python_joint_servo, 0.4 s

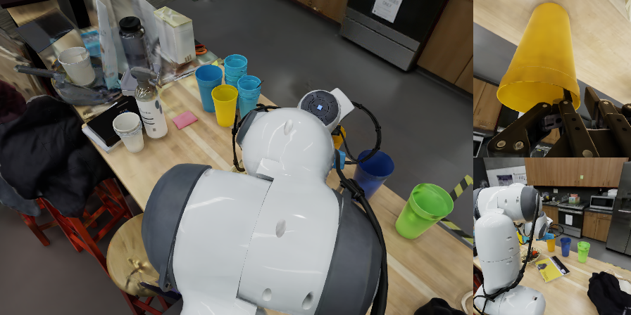R joints 16 5 11 -133 12 176 -20, 591 285 141, 53 29 -80, -55 83 -7, 23. Camera -2 -39 821, 43 46 -78, 73 -68 0
arm.servo_j([0.287, 0.083, 0.184, -2.323, 0.207, 3.073, -0.353])
arm.gripper.move(0.023)

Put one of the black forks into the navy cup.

arm.servo_j([0.283, -0.077, 0.176, -2.287, 0.170, 2.870, -0.355])
